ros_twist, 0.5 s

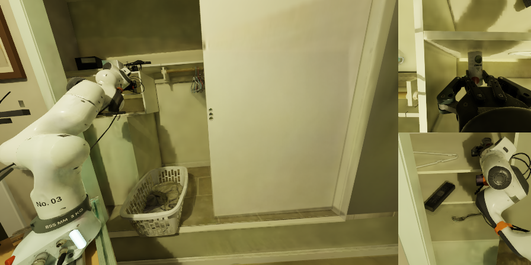R 738 -546 1077, 70 -67 -24, 69 72 -1, 41. Camera -592 -87 861, 70 -68 -23, -71 -70 -8

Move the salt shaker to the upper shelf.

twist: {linear: {x: 0.009, y: -0.008, z: -0.019}, angular: {x: -0.01, y: 0.00, z: 0.00}}
gripper: {position: 0.001}
